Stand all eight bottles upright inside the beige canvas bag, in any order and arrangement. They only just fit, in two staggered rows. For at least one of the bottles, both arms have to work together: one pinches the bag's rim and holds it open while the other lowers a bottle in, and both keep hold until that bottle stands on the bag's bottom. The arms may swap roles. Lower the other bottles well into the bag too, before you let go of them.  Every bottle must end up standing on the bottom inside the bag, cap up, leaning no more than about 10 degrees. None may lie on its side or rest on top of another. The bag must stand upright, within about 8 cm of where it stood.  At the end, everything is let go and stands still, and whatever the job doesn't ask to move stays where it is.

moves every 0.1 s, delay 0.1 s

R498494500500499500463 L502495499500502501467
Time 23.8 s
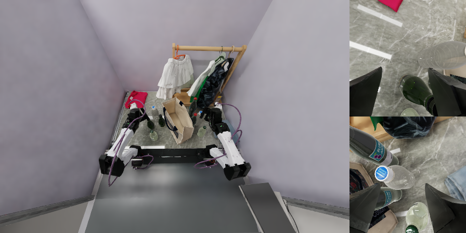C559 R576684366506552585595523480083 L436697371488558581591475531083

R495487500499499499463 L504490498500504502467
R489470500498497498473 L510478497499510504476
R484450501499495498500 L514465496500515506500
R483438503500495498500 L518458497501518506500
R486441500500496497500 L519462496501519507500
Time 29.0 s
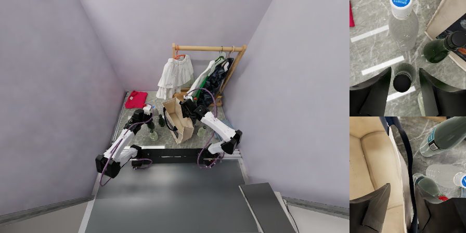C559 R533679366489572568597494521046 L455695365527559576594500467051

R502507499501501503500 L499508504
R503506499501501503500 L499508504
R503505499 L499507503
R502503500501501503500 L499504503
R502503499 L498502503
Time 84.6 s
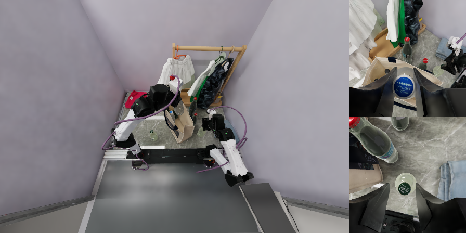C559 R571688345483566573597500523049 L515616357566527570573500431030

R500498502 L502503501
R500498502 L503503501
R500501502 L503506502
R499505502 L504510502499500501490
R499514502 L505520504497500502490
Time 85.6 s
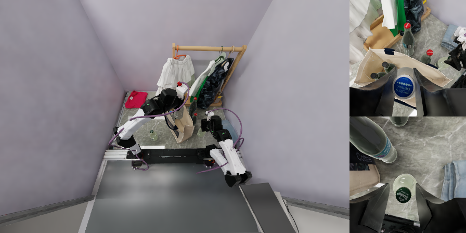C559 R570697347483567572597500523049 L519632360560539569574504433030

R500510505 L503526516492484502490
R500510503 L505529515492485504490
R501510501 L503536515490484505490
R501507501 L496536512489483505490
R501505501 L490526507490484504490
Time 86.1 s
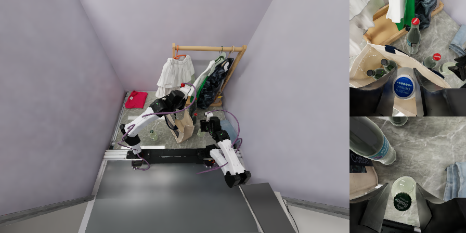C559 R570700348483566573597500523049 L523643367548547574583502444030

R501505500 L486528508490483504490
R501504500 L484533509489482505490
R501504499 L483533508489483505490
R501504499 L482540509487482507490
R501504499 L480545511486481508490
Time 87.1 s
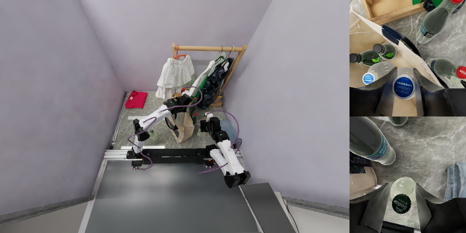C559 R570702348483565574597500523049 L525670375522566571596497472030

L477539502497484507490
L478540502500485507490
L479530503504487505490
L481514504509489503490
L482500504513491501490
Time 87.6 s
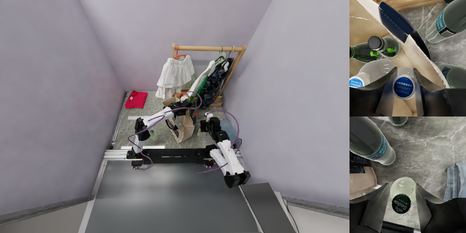C559 R570702348483565574597500523049 L522688378510570571599502484030

L482486504515493500490
L482476503517494499490
L484476502517496500490
L484481502517496502490
L484484502516497504490
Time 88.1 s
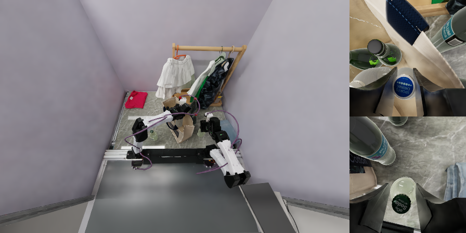C559 R570702348483565574597500523049 L521691381509559580599500489030

L485483502517497503490
L485485503516496503490
L485487504515495502490
R500500500500500500460 L486490504512495502490
R500500500500500500460 L487494503510495502490
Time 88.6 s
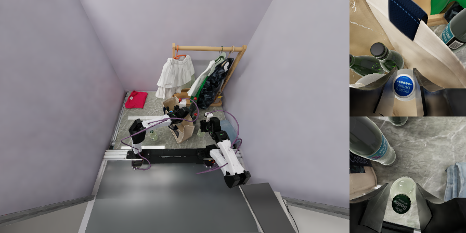C559 R570702348483565574597500523044 L521691381510546588599503487030

R500500500500500500461 L487498501506495502490
R500500500500500500475 L487502500504495502490
R500500500500500500475 L487504499502495503490
R500500500500500500475 L487506497500496503490
L487506496499496504490
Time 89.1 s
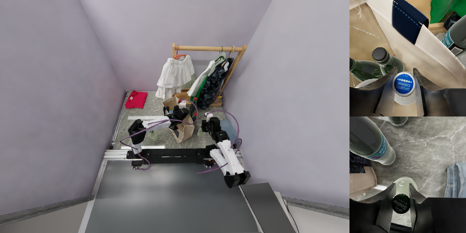C559 R571702348483565574597500523026 L521690383510538592599503488030

L487506496499496504490
L487507495498497504514
L487507495498497504514
L488507495498497504514
L486511493496497507500
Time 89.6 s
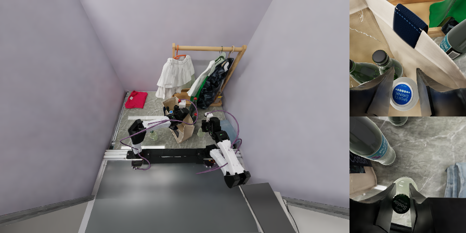C559 R571702348483565574597500523026 L521689384510535593599500490042

L487515493495498508500
L489518493494500509500
L491518493494501509500
R500496500 L492515494495501508500
R500492500 L495510495496501506500
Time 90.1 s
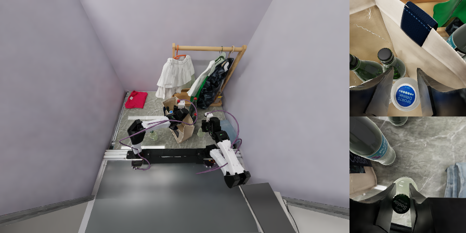C559 R571702348483565574597500523026 L519690383507536593600501492043

R499480500 L497506497497501504500
R498467499501499500490 L499503498498501503500
R497452499501498501490 L500497498
R495438501505497502490 L501491499
R493430505510496503490 L502486499
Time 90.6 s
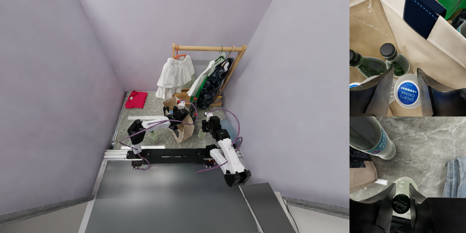C559 R571700346483571568597500523026 L517692382505539592600506492043

R490418506513494503490 L503469498500504499500
R489412505513494503490 L505453496501506498500
R491428504511495503490 L506454497501506496507
R490427503512494503490 L506440494502510495507
R491427501511495503490 L506436490501514496506
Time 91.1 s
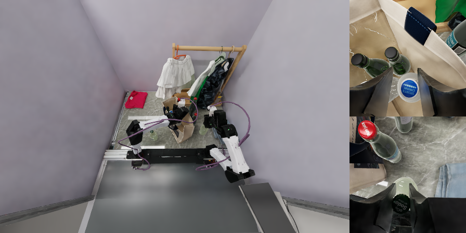C559 R569678346480568571596501527026 L517684381507540591599506489047

R490416498510494503490 L501433483499518497500
R490426502512495503490 L501448487499515497500
R490426502513496504490 L495452483498515498500
R492436499511496503490 L489466481497514500500
R493431496510497503490 L483472478496514502500
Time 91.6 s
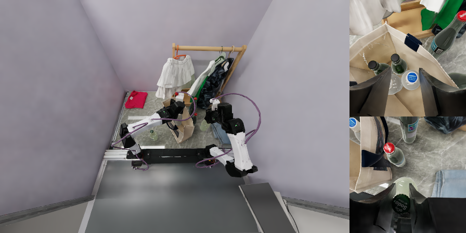C559 R566659346475566571595501532026 L515664375522540589597501475050

R493427498513497504490 L478473477496512501500
R492430499512497504490 L472481476496511501500
R492434498511497504490 L469492475495511502500
R492441498510498504490 L473503477495511503500
R487451499510496504490 L473516478494511504500
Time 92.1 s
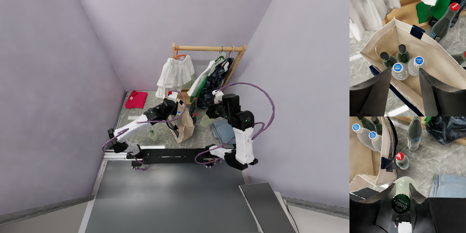C559 R563640346470563572592501538026 L504655366532544584594500465050

R482460500509494504490 L476523479494511504500
R479464501509493504490 L476528479494511504500
R472469505509491505490 L476527478495511503500
R467473508510489506490 L477524478496511502500
R464476509510488507490 L477523478496511501500
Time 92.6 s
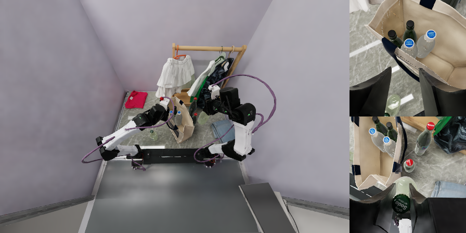C559 R554633347462563567587500549026 L490663356537551578590501457050

R474475508511491508490 L488515486497509501500
R470472510512490509490 L489517486497509501500
R465469512513488510490 L488520486496510502500
R456469513514484510490 L481529482495510503500
R463469512514487511490 L487518487497509502500
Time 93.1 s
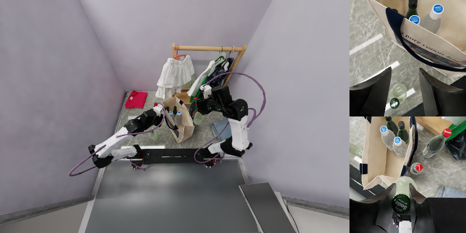C559 R545635348455566560580501559026 L479671349541555572587501450050

R462467512514487512490 L488518486498509501500
R464465510514487512490 L490520486497510501500
R462468510513485511490 L487527486496509502500
R463468510513486511490 L490521488497509502500
R467467508513487512490 L495516490498509501500
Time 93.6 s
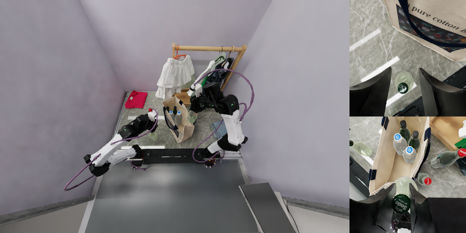C559 R534636351446566553571502570026 L470679342544559568584500446050

R472465505513489512490 L498515493498509501500
R475465504513490512490 L499514494498508501500
R477466504512491512490 L500512496498507501500
R479467503512492511490 L502509496499506501500
R481467502512493511490 L502508498499506501500
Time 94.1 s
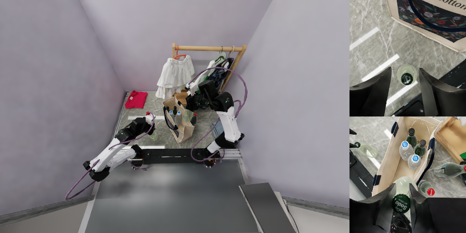C559 R527636353440564548564503577026 L465684339546560565582500443050

R482467502512493511490 L503507499499505501500
R483467502511493511490 L502507499499505500500
R482467502511494511490 L502508499499505500500
R484468502511494511490 L503506500499505500500
R488469500511495511490 L505503501499505500500
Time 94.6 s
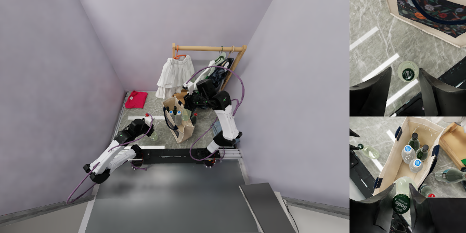C559 R524635355438564545561503579026 L463686337546561564581500441050

R491467498511496511490 L508500503499505500500
R491466499511497511490 L508501503499504500500
R492466499511497511490 L508500504500503500500
R492466499511497511490 L507500504500503500500
R492469499511497511490 L507500504500503500500
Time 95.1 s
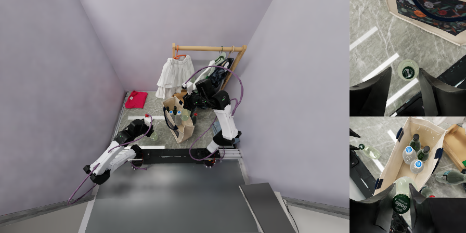C559 R523634354436563545560503580026 L463687336547561563580500440050

R493475500509498509490 L506498504
R495482501507499506490 L505496503
R499487500505499504490 L503494503502501498500
R501492500503500502490 L502494502502500498500
R502494499 L501496502
